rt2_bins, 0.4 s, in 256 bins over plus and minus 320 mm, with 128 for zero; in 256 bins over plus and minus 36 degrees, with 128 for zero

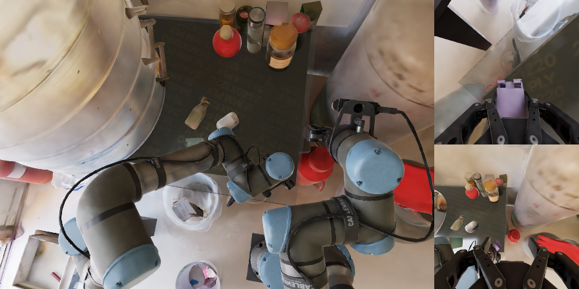R 377 -376 930, 47 -2 -88, 0 -100 3, 88. L 305 -291 545, 7 -6 -100, 67 75 0, 60. Camera 139 -179 1681, 21 11 -97, 15 -99 -8

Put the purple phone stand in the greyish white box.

0 128 128 128 128 128 128 0 127 130 134 129 126 128 197
